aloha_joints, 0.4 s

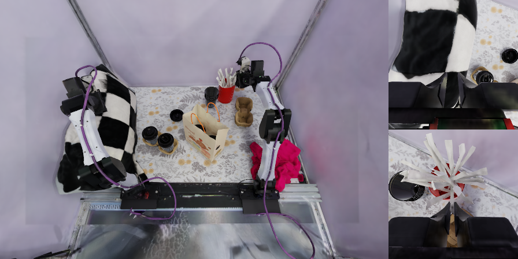R joints 1 127 118 -28 -21 -15, 597 -233 193, 74 38 -56, 46 -89 0, 5. L joints 27 82 97 -61 6 6, 316 456 312, 67 22 -71, 32 -95 0, 24. Camera -184 4 957, 51 2 -86, 1 -100 -2
[0.471, 1.426, 1.695, -1.067, 0.107, 0.104, 0.29, 0.022, 2.224, 2.063, -0.496, -0.364, -0.262, 0.06]

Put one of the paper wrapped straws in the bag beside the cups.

[0.471, 1.426, 1.695, -1.067, 0.107, 0.104, 0.28, 0.007, 2.193, 2.197, -0.661, -0.376, -0.274, 0.02]
